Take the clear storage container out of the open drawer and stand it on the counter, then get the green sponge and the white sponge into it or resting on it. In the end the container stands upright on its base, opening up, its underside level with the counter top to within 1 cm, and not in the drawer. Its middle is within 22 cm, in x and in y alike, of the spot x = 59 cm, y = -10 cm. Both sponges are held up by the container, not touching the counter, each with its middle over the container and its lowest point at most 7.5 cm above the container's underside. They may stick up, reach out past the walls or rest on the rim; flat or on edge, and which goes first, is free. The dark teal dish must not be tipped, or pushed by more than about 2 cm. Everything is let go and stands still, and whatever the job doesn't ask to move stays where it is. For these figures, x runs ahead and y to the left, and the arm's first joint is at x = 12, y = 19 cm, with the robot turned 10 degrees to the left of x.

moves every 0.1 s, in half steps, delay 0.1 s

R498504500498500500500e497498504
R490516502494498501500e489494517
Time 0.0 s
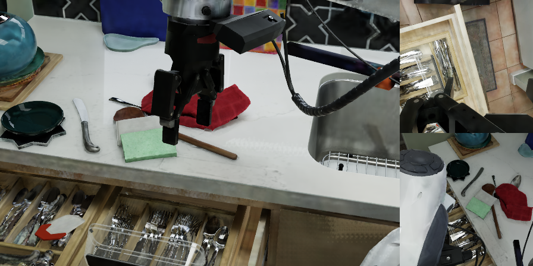C533 R496625439494598480450480416088e579564365

R477534505486494502500e476488537
R463556507475490502500e459482561
R448578512467488505500e437476584
R436600519461488504500e412476600
R431616526459490502500e384478610
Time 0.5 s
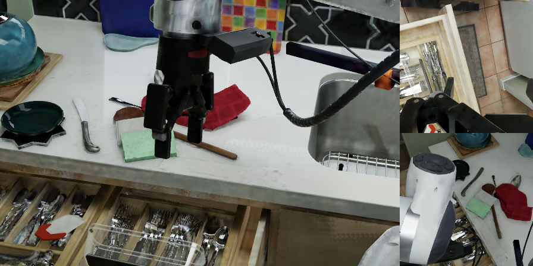C533 R491635439494594466454467418088e572562373

R428630532460490500500e360484612
R432640538464492497500e335496605
R439650545471496494500e316508592
R447654555479498491500e301524573
R458652564490498488500e292540554
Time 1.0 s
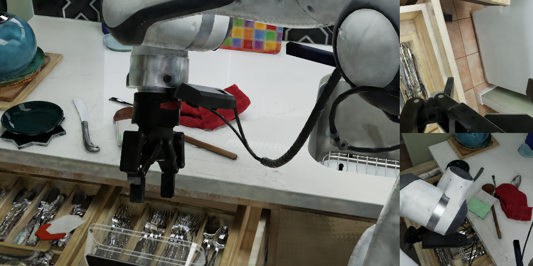C533 R480662441497583444455449427088e548561388

R470646576500496488500e289556531
R480630590514496488500e289570503
R484610605526492486500e292582473
R485582615539486486500e304592448
R482552619547480485500e320600430
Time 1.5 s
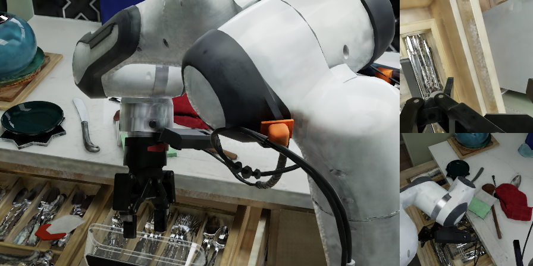C533 R477685453502585447453454425088e517570391

R476522620550476487500e341604417
R469496613552474488500e362604408
R460474603552472490500e384602408
R456462588550470491500e406596411
R457456572546472493500e427584420
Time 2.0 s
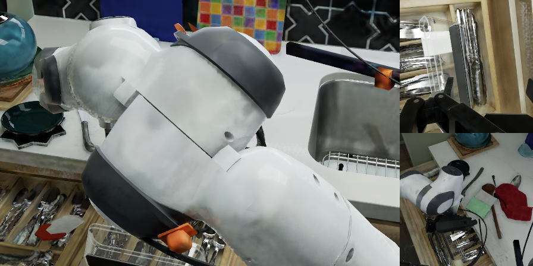C533 R471685470512596474462480410088e494584378

R463460557537476495500e447570435
R475470543527482496500e462552456
R487482530516488498500e477534476
R496490524510492500500
R499492520506494503500
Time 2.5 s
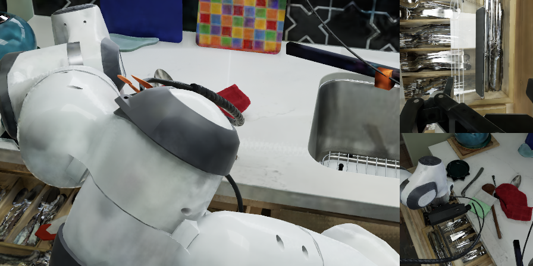C533 R466681475517598490470496405088e487593368

R496492516503496505500
R494492513
R494494511
R495494509
R497496508
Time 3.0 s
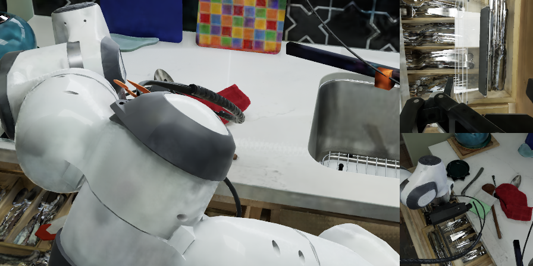C533 R466680477516598492472497404088e486594368

R497498504
hold
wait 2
R508530501500500500493
R516558500500500500493
R525586498500502498495
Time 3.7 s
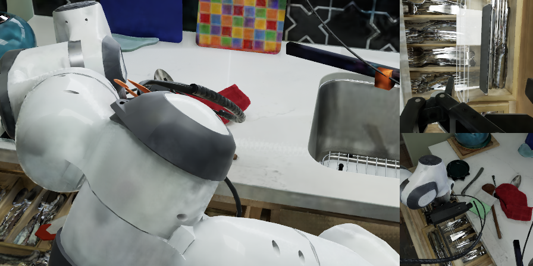C533 R466681478515599492472497404080e486595368

R533602497498502498494
R537608495501502496494
R537606497501502496495
R533604495
R527602494
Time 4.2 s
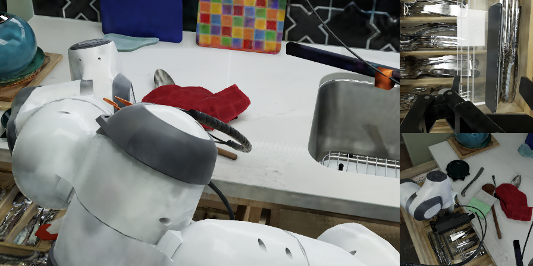C533 R470700477515598492471496404074e483600370

R521582493
R515566494
R511552496
R509538497
R509528497
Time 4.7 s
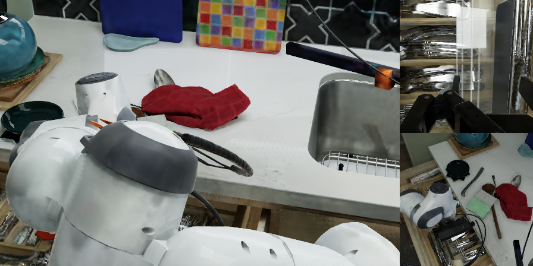C533 R472712477516598492471497404074e480605371

R509518497
R509512497
R506508489
R503506478
R500500472500500500494
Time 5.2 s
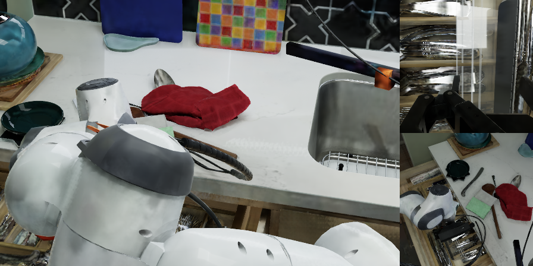C533 R472713476516598492471497404074e479606370

R497490467500500500494
R496484461500500500485
R496478457500500502489
R497478453500502502480
R496482447498504502489
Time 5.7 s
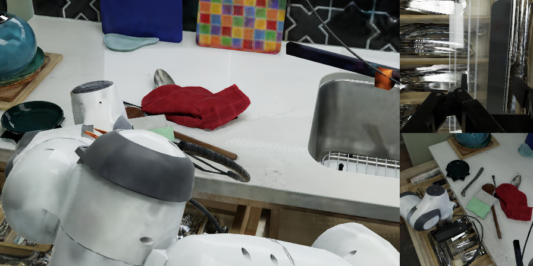C533 R470712473517598493473498404056e480605367

R496488447498504502478
R496492449498506502487
R499492455498508502488
R498494459498508502487
R497494463498508502489
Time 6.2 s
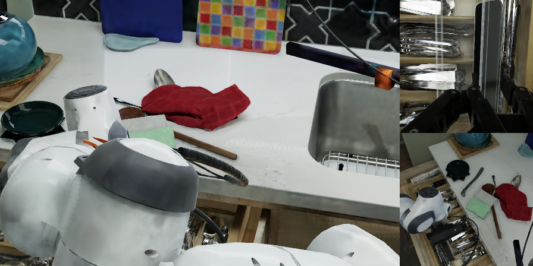C533 R469712468517598493474498403033e481604362

R497494467498508502489
R497492467497508504489
R497490467497508504490
R499490469497508504481
R498490471500508502489
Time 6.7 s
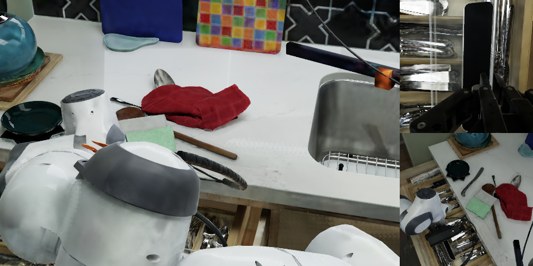C533 R469712465517598493474498403009e481604361

R500490474500508502491
R499490478500506502500
R501490480498506502500
R501490480498506502500
R501490480498506502497
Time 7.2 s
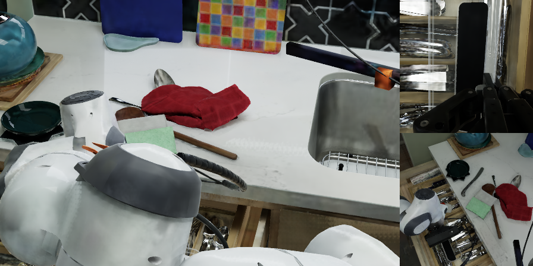C533 R468712464517598493474498404004e482604360

R501490482498506502497
R500490486
R501492492
R502496498
R504498503
